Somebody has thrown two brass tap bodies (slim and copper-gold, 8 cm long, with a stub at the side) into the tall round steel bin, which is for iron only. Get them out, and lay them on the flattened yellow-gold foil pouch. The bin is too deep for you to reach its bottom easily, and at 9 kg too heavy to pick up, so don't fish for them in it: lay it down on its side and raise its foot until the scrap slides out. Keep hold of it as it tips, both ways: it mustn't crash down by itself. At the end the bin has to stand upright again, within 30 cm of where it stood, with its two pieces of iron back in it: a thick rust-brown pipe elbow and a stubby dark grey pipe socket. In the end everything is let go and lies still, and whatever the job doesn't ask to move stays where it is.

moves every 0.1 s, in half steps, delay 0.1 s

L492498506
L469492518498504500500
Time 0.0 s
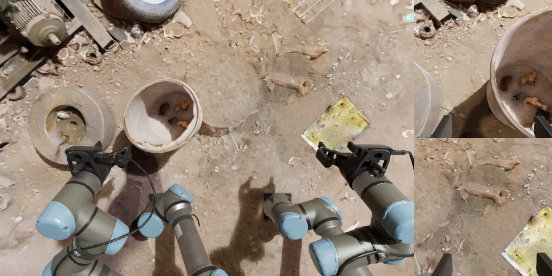C595 R597675234499589546600500501088 L418674232502587549600499498087

L432482536496510500500
L393476552496516500500
L354478564496520498500
L318486568496524498500
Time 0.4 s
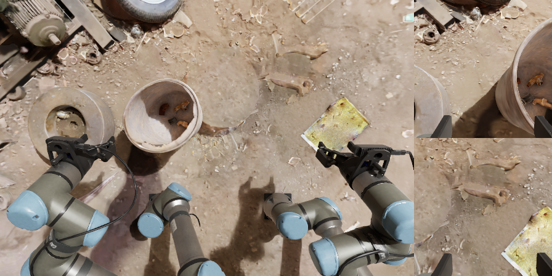C595 R597675234499589546600500501088 L404671239505588547600499491087

L286498567498526496500
L263514555500526496500
L243532540504526494500
L237550520508524494500
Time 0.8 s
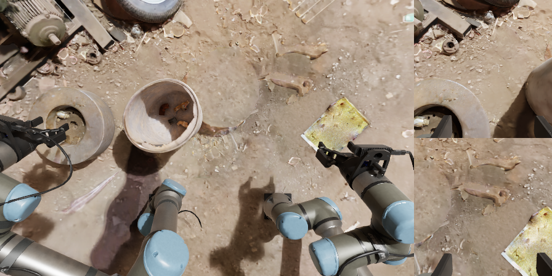C595 R597675234499589546600500501088 L365671250514588544597496476087

L240566500510522495500
L259576483512520497500
L283580470512518499500
L322576462512514499500
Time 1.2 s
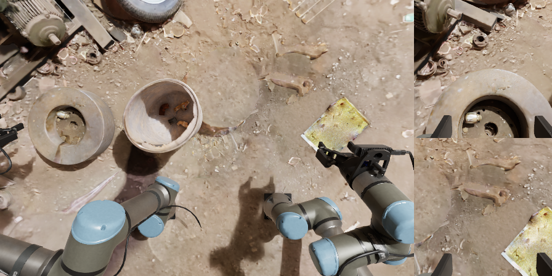C595 R597675234499589546600500501088 L314685249524584548592496461087

L366564465510510499500
L419544476506506498500
L464520490
L490504497
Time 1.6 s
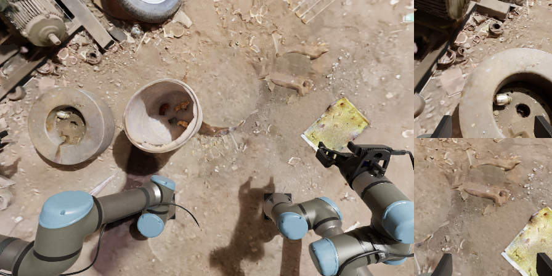C595 R597675234499589546600500501088 L297694245527582551590497456087

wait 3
R490496507
R462488530498496500500
R417474564498490498500
R365464593498484498500
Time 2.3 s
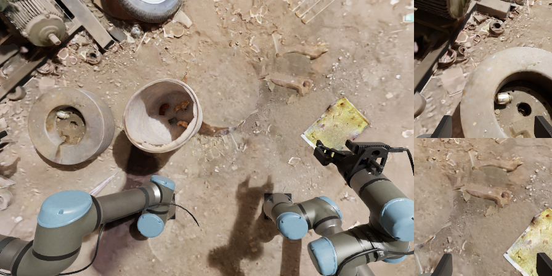C595 R591673239498589545600500504088 L296694244527582551590497456087

R310460608498480496500
R256464609496478496500
R204472596498476494500
R297486555498484496500
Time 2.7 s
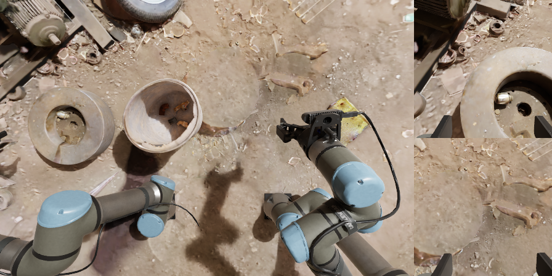C595 R557667256495590543599498515088 L296694244527582551590497456087

R274496532500482496500
R225506509500480496500
R251506505502482498500
R253518475502482496500
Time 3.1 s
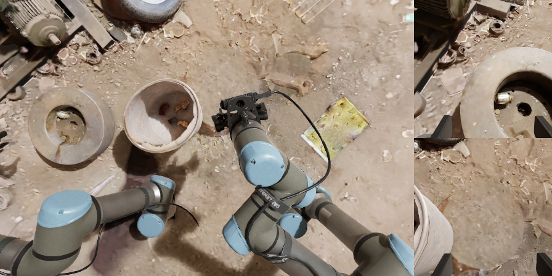C595 R503667262492590542596495529088 L296694244527582551590497456087

R229526442504480496500
R257524445502482496500
R284532422502484498500
R285538402504484498500
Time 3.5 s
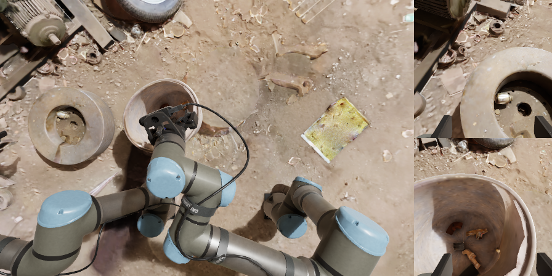C595 R466671254489590543592493538088 L296694244527582551590497456087

R310532412504486500500
R356532416504490500500
R382528424502490500500
R382528420502490500500
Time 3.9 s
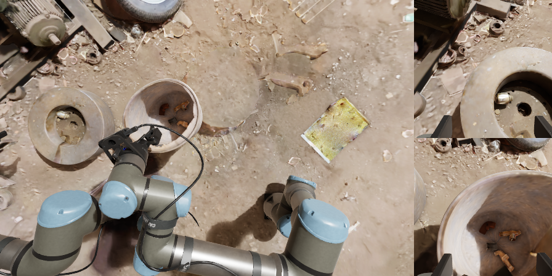C595 R431678235485589544588492546088 L296694244527582551590497456087

R450514465
R488502491
hold
hold
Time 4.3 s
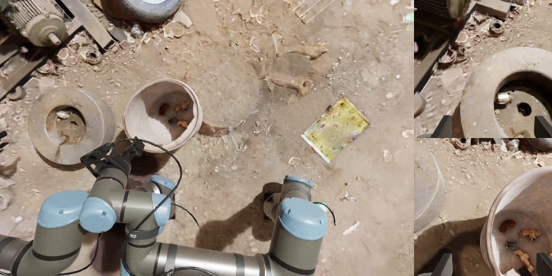C595 R425679231485589544588492548088 L296694244527582551590497456087

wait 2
R495520510
R486566531
R485606553502498502500
R489602552
R499556528
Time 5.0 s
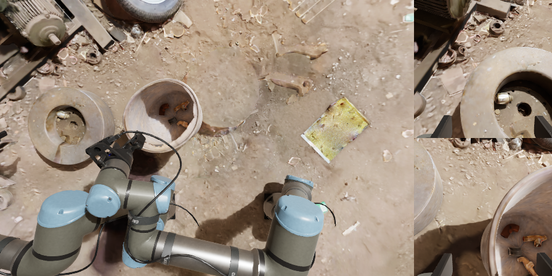C595 R423691237484588544587492548088 L296694244527582551590497456087

R500516508
hold
hold
hold
R500500500500500500460
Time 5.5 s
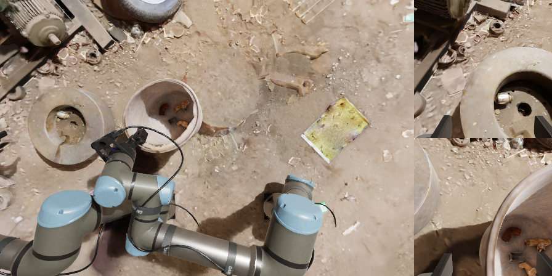C595 R423696239483588545587492548088 L296694244527582551590497456087

R500500500500500500460
R502500500500500500460
R502500500500500500460
R500500500500500500460
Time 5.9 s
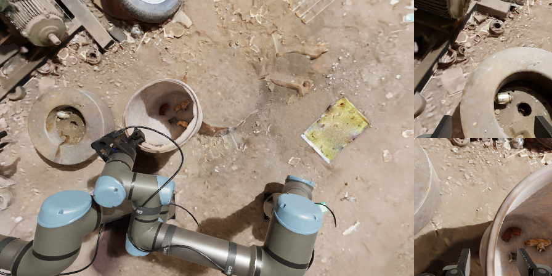C595 R423696239484588544587492548047 L296694244527582551590497456087

R500498502500500500460
R500498500500500500467
R500500500500500500483
R502500502500500500493
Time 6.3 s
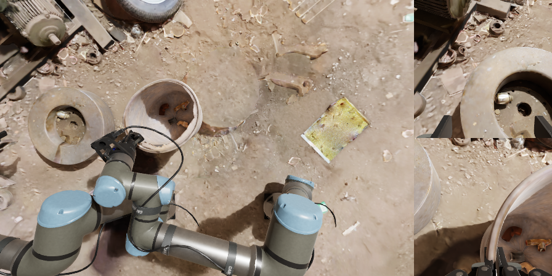C595 R423696239483588544587492548008 L296694244527582551590497456087

R502500502500500500493
R502500502500500500493
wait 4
R504498502
R506498504
R508496504
R508494506500500502493
R512492509
R511490511500500504493
R515486513
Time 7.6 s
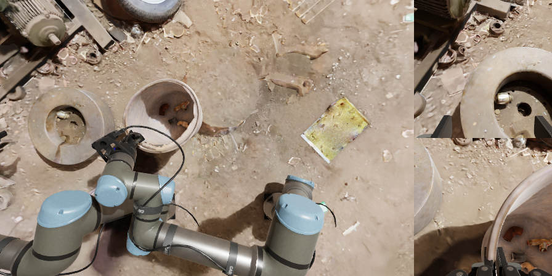C595 R423695239482588543587494549007 L296694244527582551590497456087

R517484515500502504493
R521482515498502504493
R523480517498502506493
R525478519498500506493
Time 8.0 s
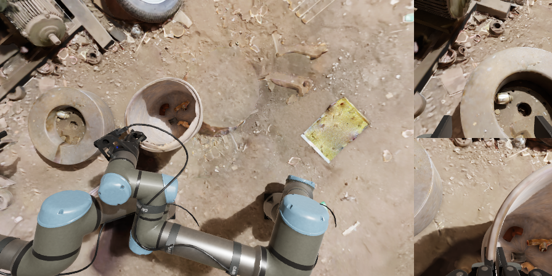C595 R425694240480589541587497549007 L296694244527582551590497456087

R500500500500500500493
R500500500
R502494504
R496500498
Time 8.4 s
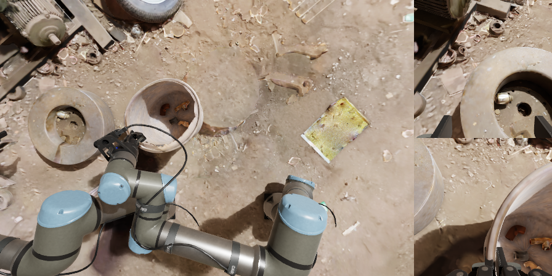C595 R424695238480589541587497550007 L296694244527582551590497456087

R484506497
R480510493
R482510491
R487510487
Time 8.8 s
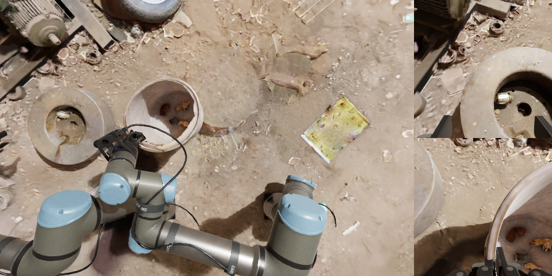C595 R423696239480588542587497548007 L296694244527582551590497456087

R487510485
R487510485
R489508485
R493506488496498502493
R495504488496498502494
R497502490496498504493
R498500492
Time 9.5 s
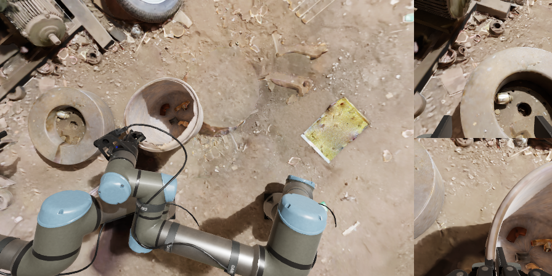C595 R423696239479589542587498549007 L296694244527582551590497456087

R498498494496498504493
R500496496
R502494498
R504492500498498504493
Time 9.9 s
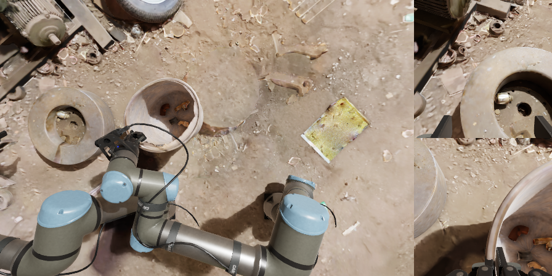C595 R423696239478589540587499549007 L296694244527582551590497456087

R506490502
R506488504
R508486508
R509486511500502504494
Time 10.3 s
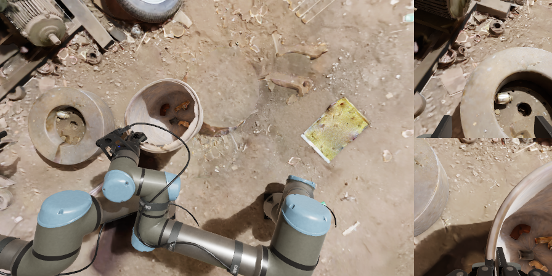C595 R424696238477589538586501550007 L296694244527582551590497456087

R511484511
R511484511
R511484511500502504494
R511484511
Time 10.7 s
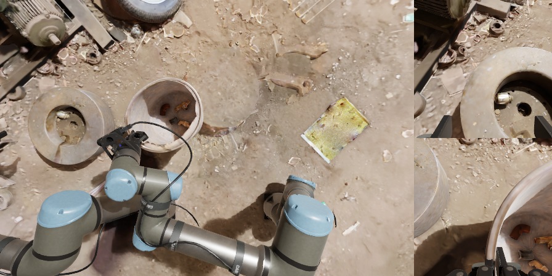C595 R425694239476589538587503550007 L296694244527582551590497456087

R513484511500500506493
R515482513
R517480515500500506493
R519480517498502506494
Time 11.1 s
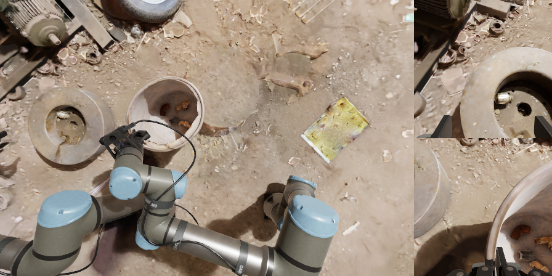C595 R427693240473589537586505550007 L296694244527582551590497456087

R521478517498502508494
R525476519498502508494
R529476520498502508494
R531476522496502508494
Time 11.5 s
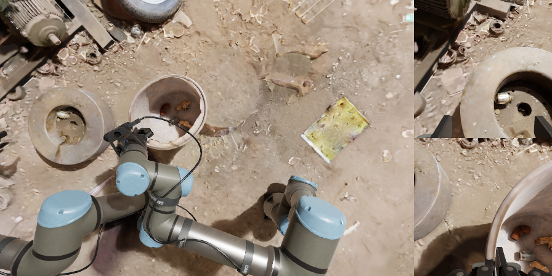C595 R430690242469589535586510550007 L296694244527582551590497456087

R531478520496502508493
R529478520496500508494
R529480520498500508493
R531480522498500508494
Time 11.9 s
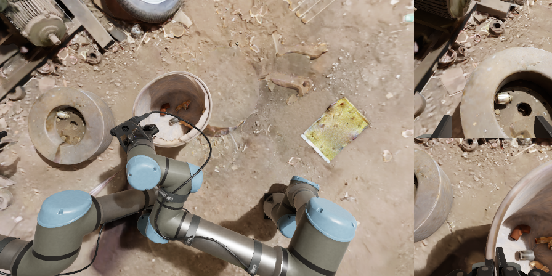C595 R435687244465588532585516550007 L296694244527582551590497456087

R527482519498502508493
R529484520498502508494
R527484519498502508494
R531484522496502508494
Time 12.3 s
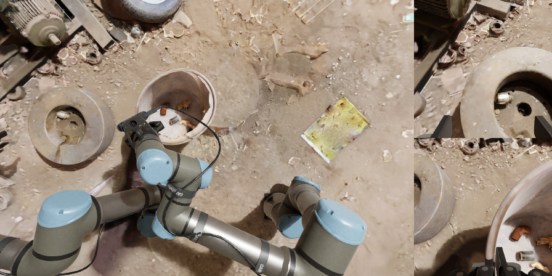C595 R438684247461587530585521549007 L296694244527582551590497456087

R533486522496502506494
R533486522496502508494
R533486522498502506493
R533488522496502508494
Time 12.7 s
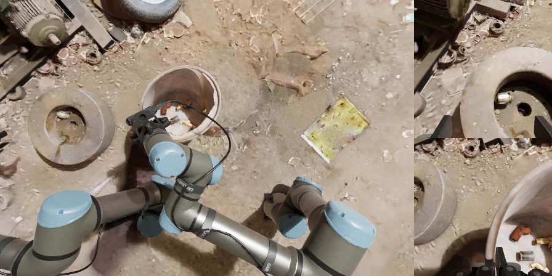C595 R443681249457586528584527548007 L296694244527582551590497456087

R529490518498500506493
R529492518496500506494
R529492518496500506493
R533492522496502506493
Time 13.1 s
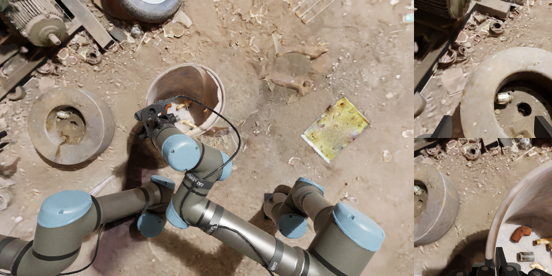C595 R447679252453584525582531548007 L296694244527582551590497456087

R533492522498502508494
R533494522496502506493
R533494522496502506494
R533496520496502506494
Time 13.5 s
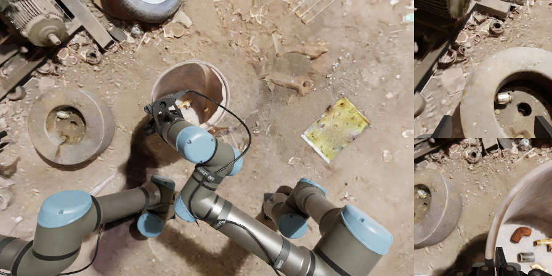C595 R452677255448582523580538546007 L296694244527582551590497456087

R529496518498502506493
R527498515496500506493
R525500515
R525502515496500504493
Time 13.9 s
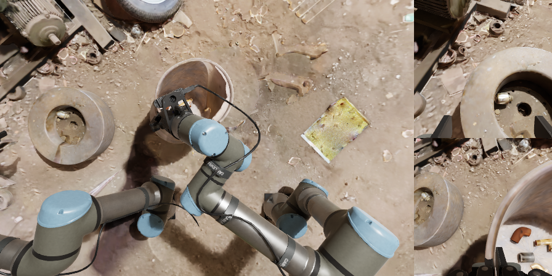C595 R456675257445581521579541546007 L296694244527582551590497456087

R521502513
R521504513496502504494
R519504511
R519506511
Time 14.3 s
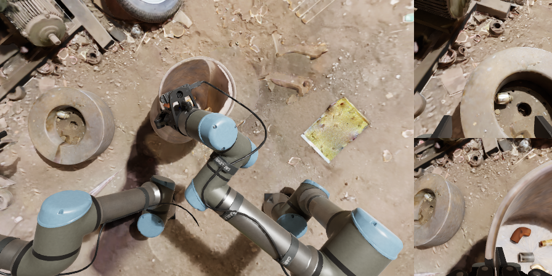C595 R459675259443579520577545545007 L296694244527582551590497456087

R516506509498502500494
R516506509
R514506509498500502494
R514508509
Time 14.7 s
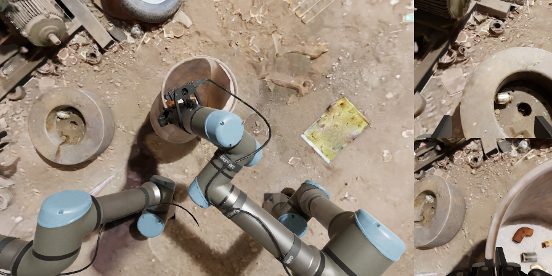C595 R461674260441579520577546544007 L296694244527582551590497456087

R514508509498500502493
R512508507
R512508507
R510508505
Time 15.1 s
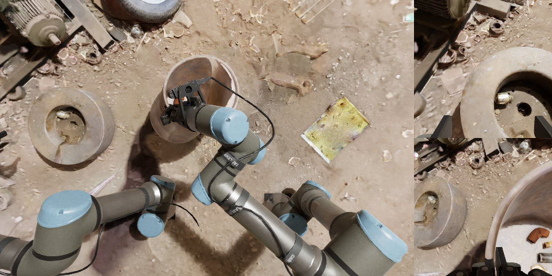C595 R462674261440578519576548545007 L296694244527582551590497456087

R512508507498502500493
R510508507
R510508507
R508508504
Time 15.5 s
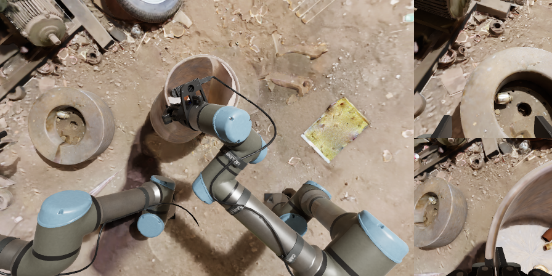C595 R463673262439577519575549544007 L296694244527582551590497456087

R510508505498500500493
R510508505
R510508507
R508508504
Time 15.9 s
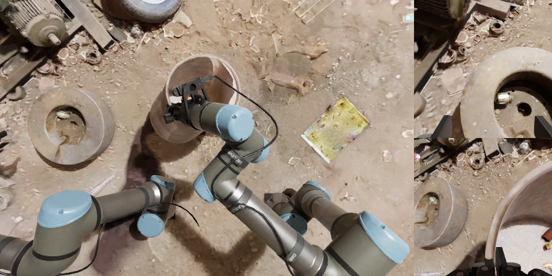C595 R464673262438577518575550544007 L296694244527582551590497456087

R510508507498502498493
R508508504
R508510504
R504510502
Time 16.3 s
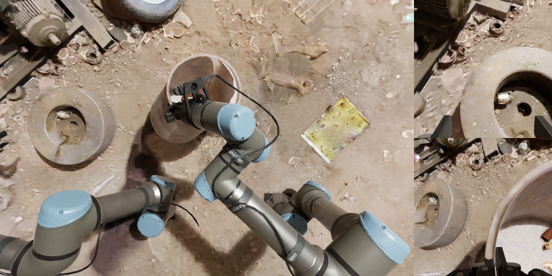C595 R465673263439577518575550544007 L296694244527582551590497456087

R504510502
R504510502
R504510502
R504510502
R504510502
R504510502
R504510502
R504510502
R504510502
R504510502
R504510502
R516508509496500502494
R525508515494500504494
R533506520494500506493
R531508518494502506493
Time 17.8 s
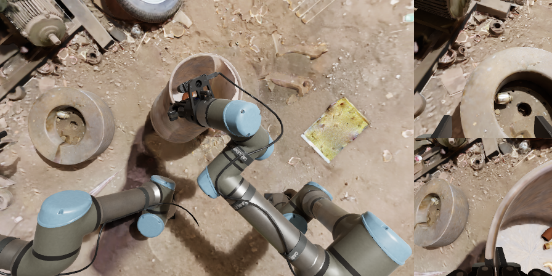C595 R468673264437576517574552543007 L296694244527582551590497456087

R531508518494502506493
R531510518494502506494
R531510518494500506493
R527510517496500506494
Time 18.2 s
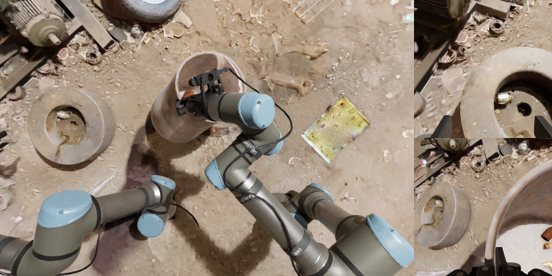C595 R473672267432572515571558541007 L296694244527582551590497456087

R527512517496500506493
R527514517496500504493
R529514518494500506493
R529516518492500506494
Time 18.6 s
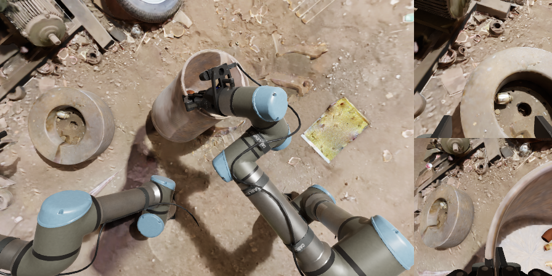C595 R477671270429570513568561540007 L296694244527582551590497456087

R529516518492502506494
R531516518494502504493
R531516518494500504494
R525516515494500504493
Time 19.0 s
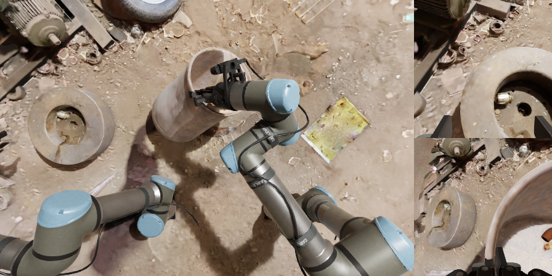C595 R483671273426566511565566538007 L296694244527582551590497456087

R523518515494500506493
R525520515494500506494
R531520518494500506494
R529522518492500506494
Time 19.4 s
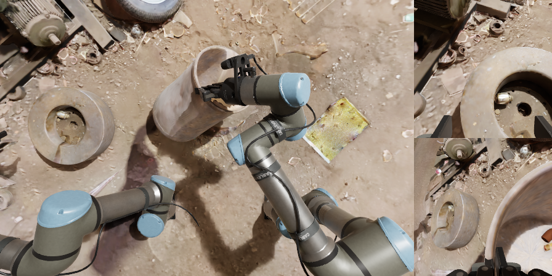C595 R488672276423563509561570537007 L296694244527582551590497456087

R527522517492500506493
R527522517492500506493
R527522515492500504493
R523522513494500504493
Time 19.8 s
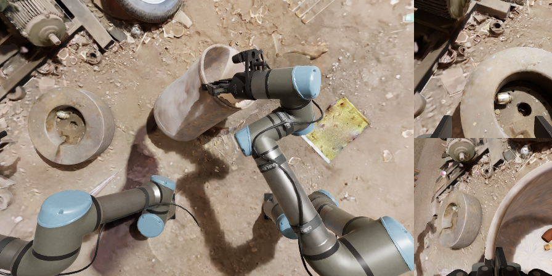C595 R493672279420559508558574535007 L296694244527582551590497456087

R523524513494500504493
R523524515494500506493
R527526517492500506493
R527528515492500506494
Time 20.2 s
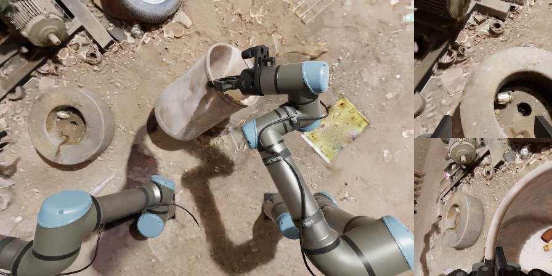C595 R497673281418557507556576533007 L296694244527582551590497456087

R500500500500500500494
R500500500500500500494
R479494487
R471492482
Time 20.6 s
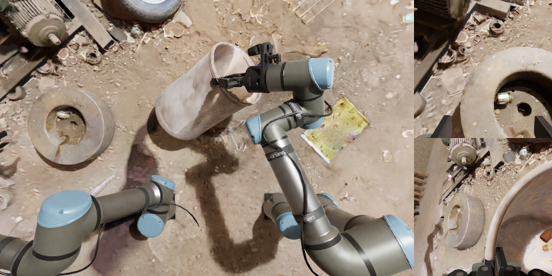C595 R497673281418557506555577533007 L296694244527582551590497456087

R492494496
R492492496
R498494500
R498494500
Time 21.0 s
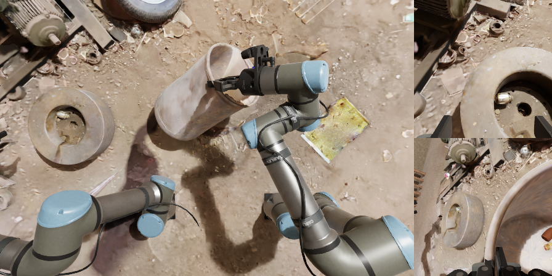C595 R496673280418557506556576533007 L296694244527582551590497456087

R498494500
R498494500
R498494500
R498494500
R498494500
R498494500
R498494500
R498494500
R498494500
R500494500
R500494500
R504496502
R508496504500500502493
R516498509500500504493
R519498511500502506493
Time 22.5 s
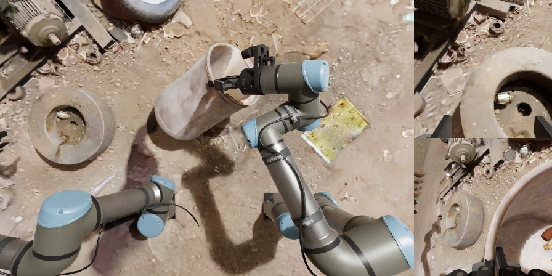C595 R497673281418557506555577532007 L296694244527582551590497456087

R525500513500502508493
R500500500500500500494
R500500500
R475494487
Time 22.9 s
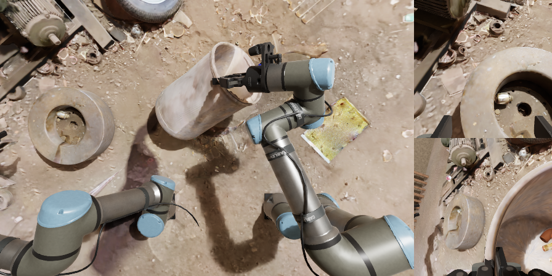C595 R499674282417555506554578532007 L296694244527582551590497456087

R483496489
R485494489
R492494494
R500496498
